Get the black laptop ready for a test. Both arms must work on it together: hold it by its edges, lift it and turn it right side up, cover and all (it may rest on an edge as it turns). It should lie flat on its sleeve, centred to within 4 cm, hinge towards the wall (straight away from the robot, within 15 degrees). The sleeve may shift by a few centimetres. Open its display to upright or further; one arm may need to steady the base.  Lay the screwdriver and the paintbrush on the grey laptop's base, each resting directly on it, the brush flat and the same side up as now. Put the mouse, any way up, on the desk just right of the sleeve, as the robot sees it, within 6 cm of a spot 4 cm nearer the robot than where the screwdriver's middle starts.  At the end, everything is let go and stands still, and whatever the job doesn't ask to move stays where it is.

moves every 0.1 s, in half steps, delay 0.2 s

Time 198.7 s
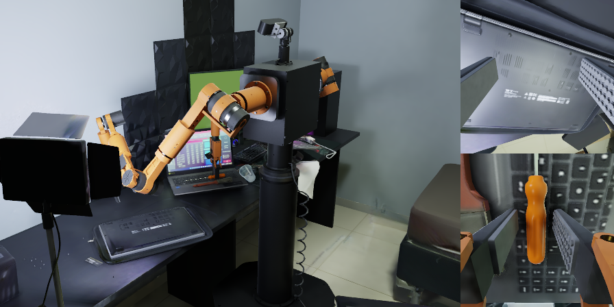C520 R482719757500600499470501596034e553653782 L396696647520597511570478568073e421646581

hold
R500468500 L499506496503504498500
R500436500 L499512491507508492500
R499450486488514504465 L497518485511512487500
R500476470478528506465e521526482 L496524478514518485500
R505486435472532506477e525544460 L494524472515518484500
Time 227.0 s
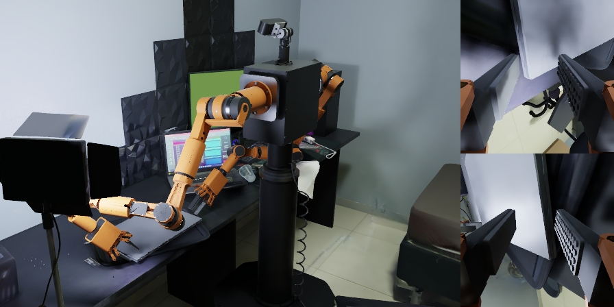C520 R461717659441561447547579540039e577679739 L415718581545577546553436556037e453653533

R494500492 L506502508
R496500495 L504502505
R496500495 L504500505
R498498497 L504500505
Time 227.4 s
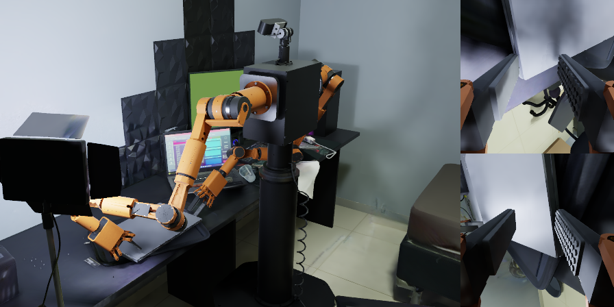C520 R460717657441561447547579539039e576679737 L416718582545577546553436555038e455654534

hold
hold
hold
hold
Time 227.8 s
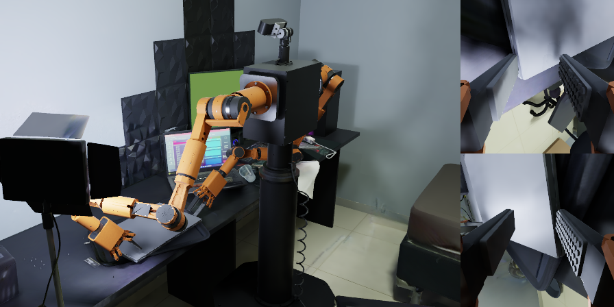C520 R460717656441561447546579540041e576679737 L416718582544577546553436556040e455654534

R502500503 L500500497
R504500505 L497500492
R501502504 L498500497
R501506502 L499504498
R499504498 L501502502
R496500495 L505498506
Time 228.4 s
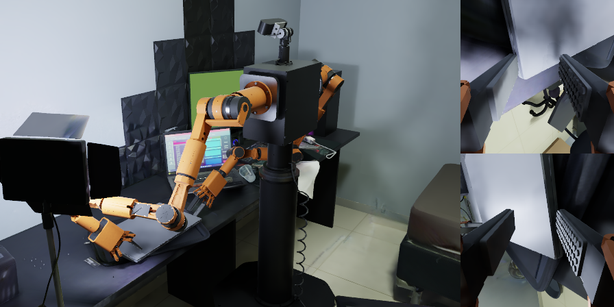C520 R459717657441561448546579540041e576679737 L416719582545576546553436555040e455654534

R495496494 L504496509
R496494491 L504496509
R495488494 L505490506499500498500
R495482496498500497500 L504484505
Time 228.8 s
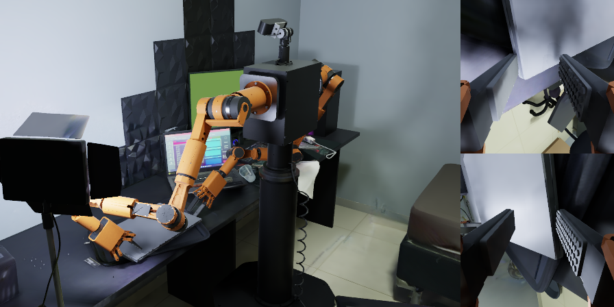C520 R459718656441562448546579540041e576679737 L416718582544577545553437557040e455654534

R494474499495500494500 L502472506498502494500
R494462502494500492500 L500462507496502491500
R491450504493500490500 L495450511496502491500
R486444505490500490500 L491442511495500489500
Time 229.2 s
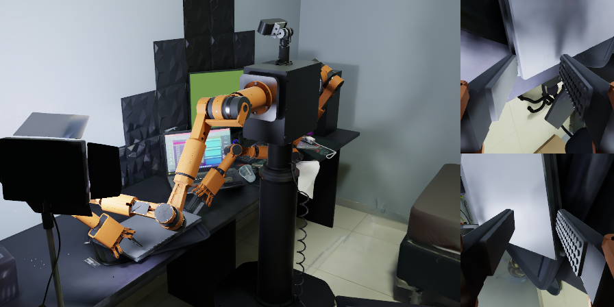C520 R459715657444564447550577540041e573678736 L417715582547577543550437559041e453653534

R482442506489500488500 L488438514495502486500
R480440510489500488500 L485438516495502486500
R481450509491500491500 L485450516496502491500
R483462507494500492500 L488462514497502492500
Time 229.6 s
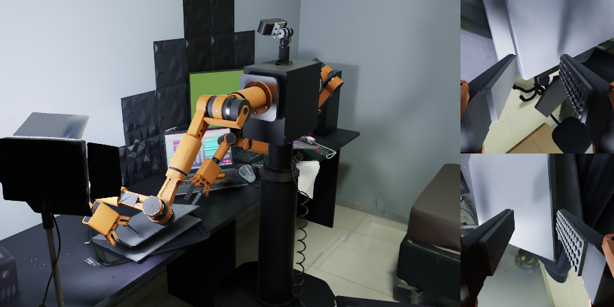C520 R457706658449565444556575536041e566675737 L415705583553575539545436563041e445649535

R490478503 L495480511
R496490498 L500492507
R498496497 L502496503
R498496497 L501498504
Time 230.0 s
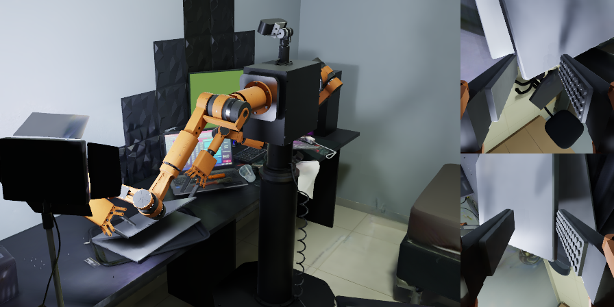C520 R454698660453566441560573533041e559672739 L412697585558574535541437566041e438645537

R499496498 L502498506
R498496497 L504496505
R498494497 L504498505
R499496498 L502498506
R498496497 L501498504
R498500504 L497500502
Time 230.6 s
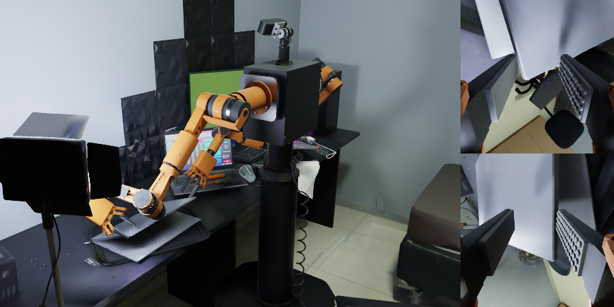C520 R454698660453566441560573533041e559672739 L412697585558574535541437566041e438644538

R501506512 L492504499
R507506517 L487504489
R514504522500502503500 L486504481
R543520521514508522485 L500514483526512508515
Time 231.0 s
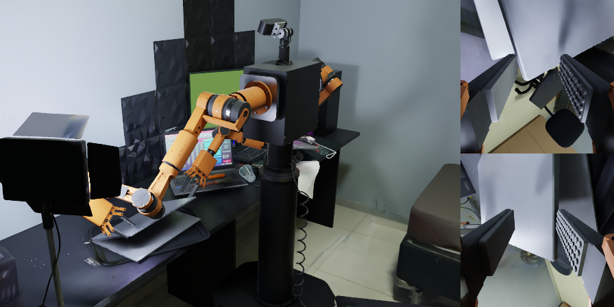C520 R454698661452564440560574532041e561673740 L412697585558573536541435564041e437644538

R567534518525514541485e638554506 L515522489551524515515
R562558504511508529475e628540506 L524526500545502490523
R544576493497502512486 L528528512535484462515
R509566469491502511482 L535516534530484463514
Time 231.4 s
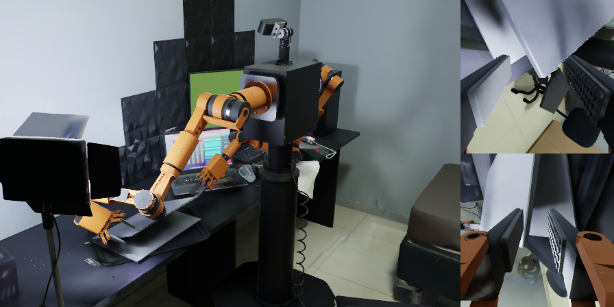C520 R463702663438559449547581535021e578679741 L412701583559565548549424542055e439645537

R483552446489500513492 L538502552526484471508
R469536434493500508500 L533494552522486479505
R458520432e469494426 L528490552518488484500
R462512444e471492432 L516484535513488488500
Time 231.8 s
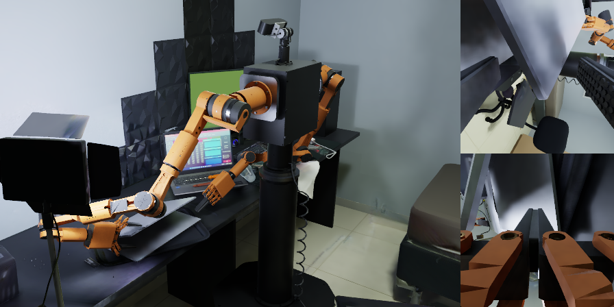C520 R464716656432550447540586530000e588682739 L420703590565537567525407528070e438649543

R471506454 L503478520509488491500
R482510471 L495478511503492498500
R491510484 L495482504
R495510494 L491476504502496499500
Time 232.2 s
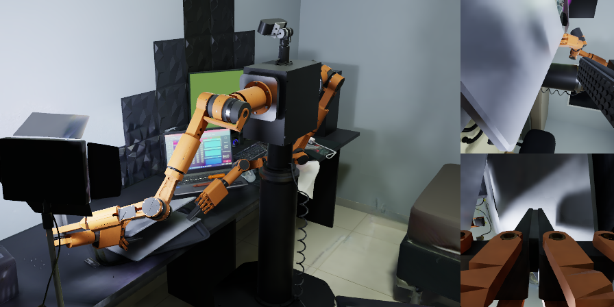C520 R457718645432549446540587529000e582681728 L422699598561526575516404521070e443653544

R499512498 L489466508503496498500
R501512502e506500488 L481450514511496495500
R504514502e511502487 L473438517516496491500
R504514502 L460426527517492490500
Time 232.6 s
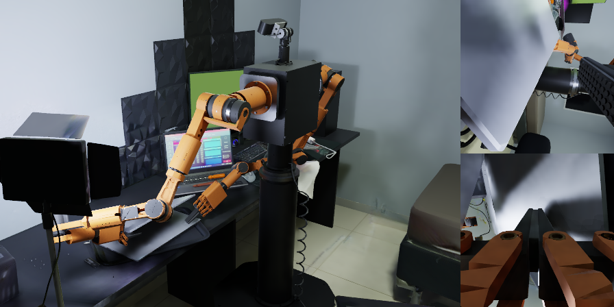C520 R456720644431549446539587529000e581680727 L420694599559523577512403520071e444654544

R505514504 L450420534519490489500
R505516504 L442426540516486491500
R504516502 L437432543512482493500
R504512502 L432442549510478497500
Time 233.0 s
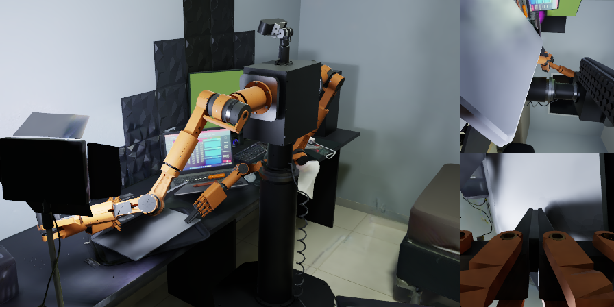C520 R455720644430547446538588528000e582680726 L411679605555509583502400509072e438652548

R504508502e508500487 L428450555507472500500
R506508501e508500484 L425460557506468501500
R506510501 L421468558503466500500
R506510501 L420478556501464502500
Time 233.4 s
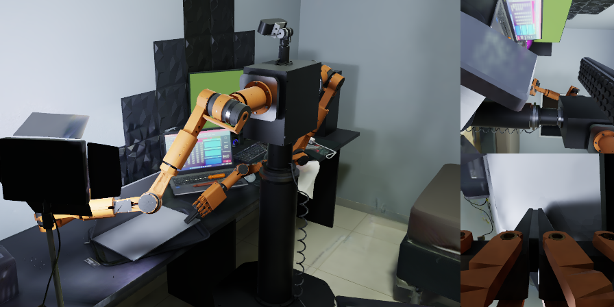C520 R455721644430546446537589528000e582680725 L396667616539503592498400503072e438653551

R506508501 L424488555500462503500
R504510502 L430496551500464500500
R506510501 L436502544501470502500
R506508501 L457504529501484502500
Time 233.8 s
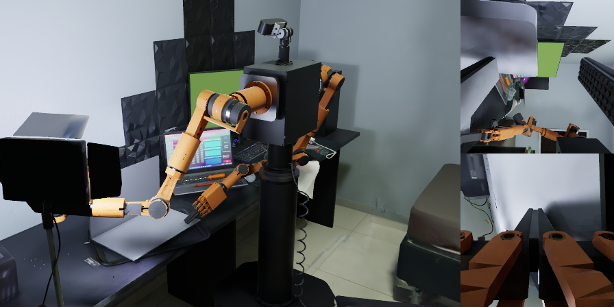C520 R455721644430546446537589528000e582680724 L379663628513502599498400503072e444659555

R504508499 L476504518
R506510501 L489500508
R506510501 L494498502
R504510502
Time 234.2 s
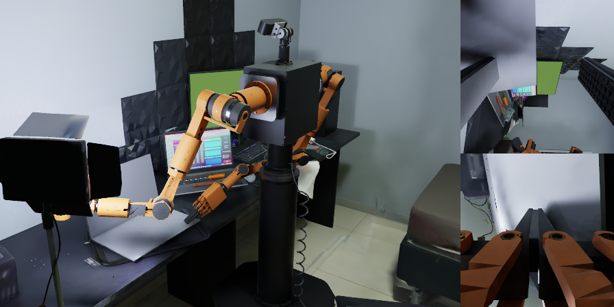C520 R455721644430546446537589528000e582680724 L371663634502502600498400502072e446662560

R504510502
R506508501
R506508501
R504510499
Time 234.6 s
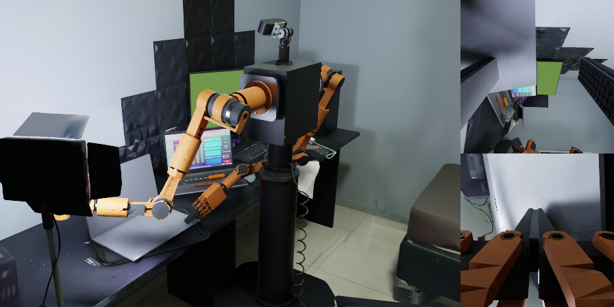C520 R455721644430546446537589528000e583680724 L371663634502502600498400502072e446662559

R506510501
R506508501
R500482497 L524500482
R495456494 L547500466
R522446524502500499540 L583508454499518498500
R550440555502500499540 L613512448499534498500
R571456584504498499540 L589510462499528498500
R581468602506496501540 L563510481499520498500
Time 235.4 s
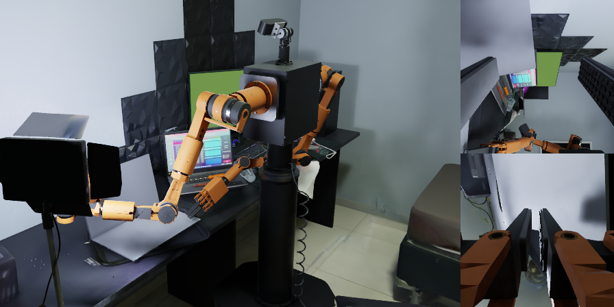C520 R459713647432549446539587530017e586681725 L384663627511501599500400501072e450664555

R577482605516488498531 L532506494499510498500
R568488604526482496519 L508502497
R563486610530480498506e512492588
R561484611529480499500e512486588
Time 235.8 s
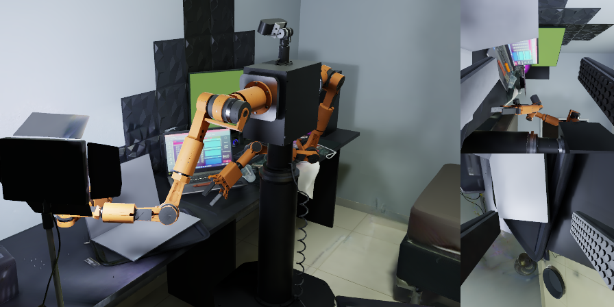C520 R476707668436555446538583540068e598683741 L395664623522502597500400502072e452663552

R562488616528480497500
R560488620529480499500
R558488624529480499500
R556490625530480498500e516468580
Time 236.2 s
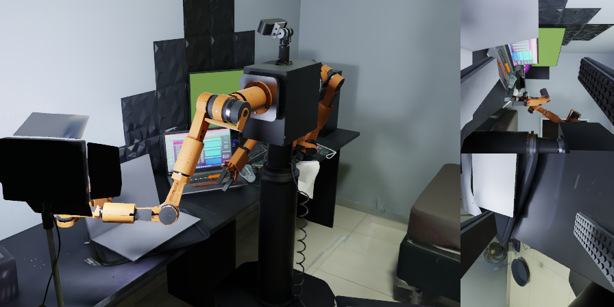C520 R488704688444566449532573560071e600680759 L395664623522502597500400502072e452663552

R553490624530480498500e521468569
R555490623528482497500
R553490624528482497500
R553490624528480497500
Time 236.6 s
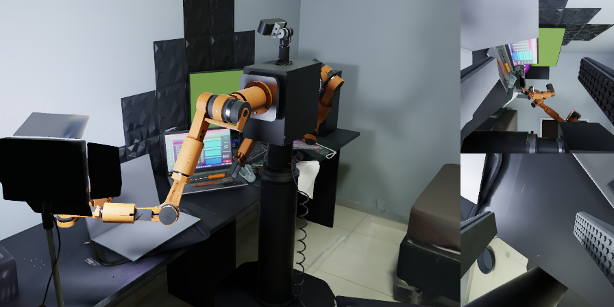C520 R502701718453578458520555581071e604672780 L395664623522502597500400502072e452663552

R549492622529480499500e536460553
R550494620529482499500e538464542
R549494615528482497500
R548494613528480497500
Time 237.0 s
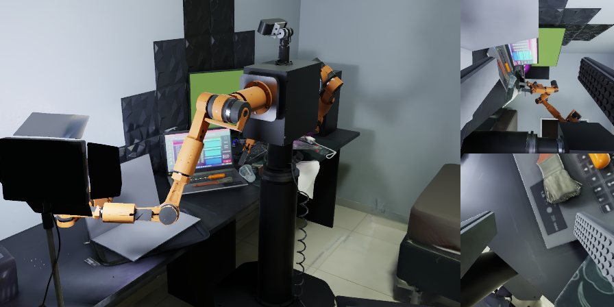C520 R513699744460586470507536593071e611662794 L395664623522502597500400502072e452663552

R544494609528482497500
R545496606528482497500e541466522
R543496600529480499500e543472515
R543498590529482499500
